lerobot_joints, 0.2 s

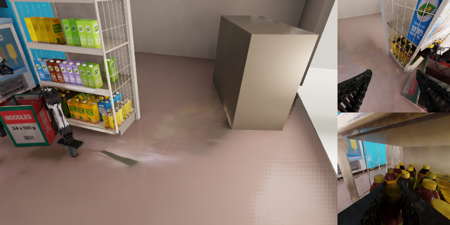R joints 61 101 49 59 33 -3, 313 -43 257, 88 46 10, 47 -89 -1, 29. L joints -26 65 105 -70 8 4, 231 283 453, 71 -50 -49, -57 -82 1, 93. Camera -907 -1571 1074, 80 27 -53, 32 -95 0
{"right_j1.pos": 61.5, "right_j2.pos": 100.9, "right_j3.pos": 48.6, "right_j4.pos": 59.4, "right_j5.pos": 33.0, "right_j6.pos": -3.0, "right_grip.pos": 31, "left_j1.pos": -25.8, "left_j2.pos": 65.0, "left_j3.pos": 105.5, "left_j4.pos": -70.0, "left_j5.pos": 8.4, "left_j6.pos": 3.9, "left_grip.pos": 99}

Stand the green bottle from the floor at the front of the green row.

{"right_j1.pos": 61.4, "right_j2.pos": 103.3, "right_j3.pos": 46.8, "right_j4.pos": 62.2, "right_j5.pos": 32.9, "right_j6.pos": -3.3, "right_grip.pos": 0, "left_j1.pos": -25.6, "left_j2.pos": 65.0, "left_j3.pos": 105.7, "left_j4.pos": -69.7, "left_j5.pos": 9.1, "left_j6.pos": 4.3, "left_grip.pos": 100}
